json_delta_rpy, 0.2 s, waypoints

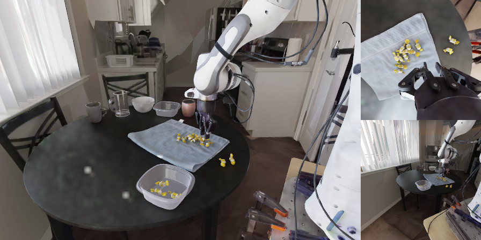R 479 -125 97, -1 0 -100, -86 52 1, 35. Camera 139 568 509, 51 -75 -41, -83 -56 0

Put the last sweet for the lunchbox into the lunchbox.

{"arm": {"position": {"x": 8.4, "y": -55.6, "z": -10.8}, "rotation": {"roll": -0.6, "pitch": -0.1, "yaw": 9.7}}}
